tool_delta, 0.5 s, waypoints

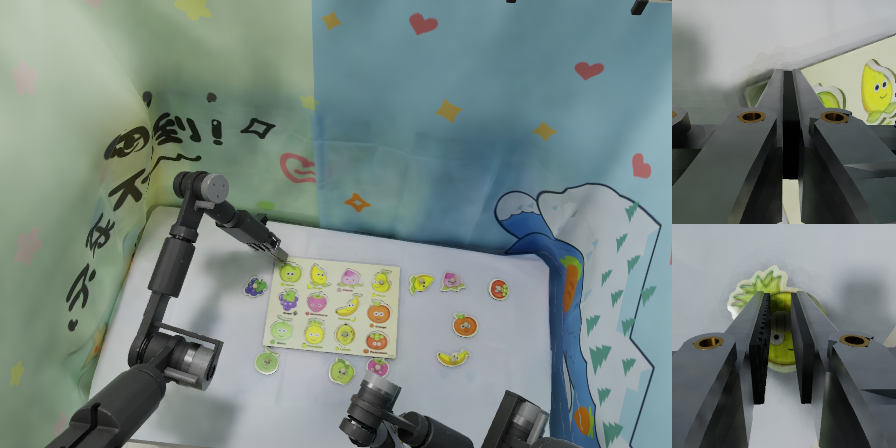R 134 1295 228, 27 95 15, 47 1 -88, 11. L -116 1293 635, 50 87 -3, 82 -48 -31, 0. Camera 1316, 1 87 49, 100 -1 0

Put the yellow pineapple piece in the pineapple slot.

R509501474500499499495 L500499501500499500500
